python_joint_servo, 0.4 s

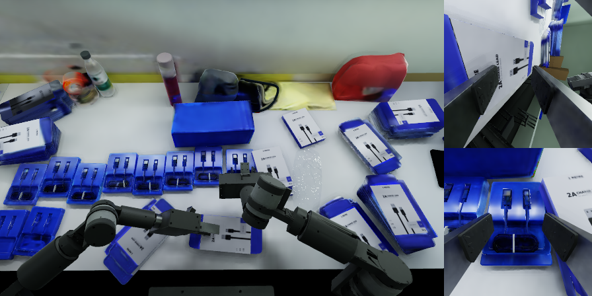R joints 155 -96 14 59 -157 71 67, 566 -118 44, 66 1 -75, 2 -100 1, 62. L joints -114 -87 141 -88 -62 59 -40, 376 -15 55, -6 -84 -53, -4 -53 84, 41. Camera 259 -46 800, 47 0 -89, -1 -100 0
right.servo_j([2.713, -1.669, 0.241, 1.024, -2.738, 1.246, 1.163])
right.gripper.move(0.062)
left.servo_j([-1.995, -1.525, 2.468, -1.532, -1.078, 1.028, -0.698])
left.gripper.move(0.041)

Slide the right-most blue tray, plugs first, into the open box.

right.servo_j([2.722, -1.672, 0.145, 0.971, -2.697, 1.168, 1.217])
right.gripper.move(0.063)
left.gripper.move(0.040)
